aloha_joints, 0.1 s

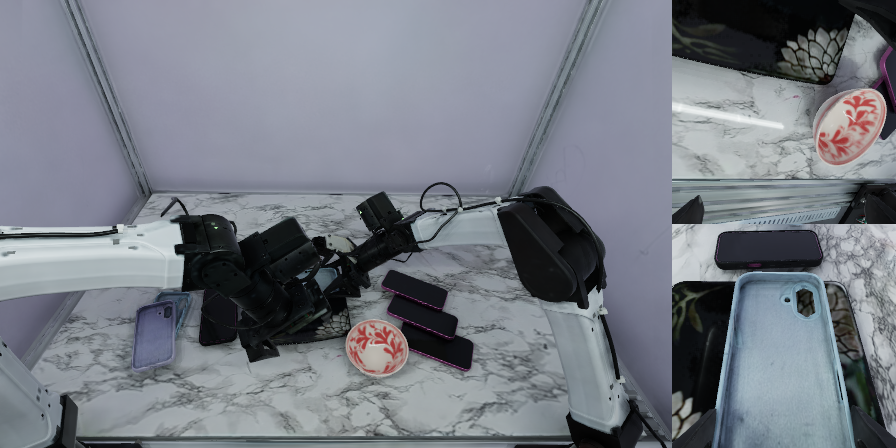R joints 38 126 87 -15 -42 -44, 337 12 68, -8 80 -60, 99 11 2, 75. L joints -65 93 76 -50 1 -90, 155 50 144, 15 -35 -92, 38 -84 39, 94. Camera -175 0 652, 77 -1 -64, 0 -100 2
[-1.142, 1.630, 1.329, -0.877, 0.024, -1.573, 1.00, 0.670, 2.197, 1.516, -0.269, -0.741, -0.768, 0.79]

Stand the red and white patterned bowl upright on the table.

[-1.140, 1.610, 1.293, -0.888, 0.022, -1.568, 1.00, 0.678, 2.201, 1.520, -0.316, -0.770, -0.788, 0.58]
